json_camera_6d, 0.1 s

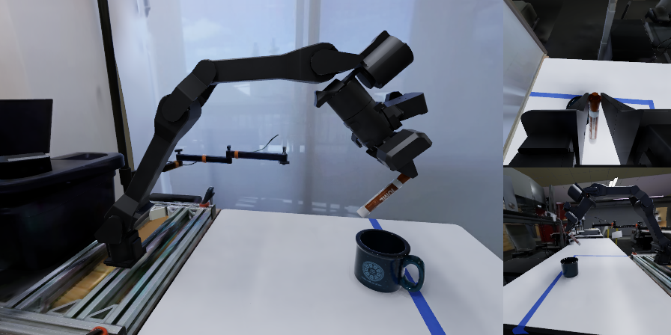R 275 4 435, 69 71 14, -11 30 -95, 15. Camera 395, -2 -96 -28
{"arm": {"position": [0.275, 0.004, 0.435], "rotation": [0.717, -0.637, -0.282, -0.111, 0.296, -0.949], "gripper": 0.015}}

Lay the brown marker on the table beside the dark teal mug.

{"arm": {"position": [0.270, 0.028, 0.435], "rotation": [0.765, -0.590, -0.258, -0.108, 0.278, -0.955], "gripper": 0.000}}
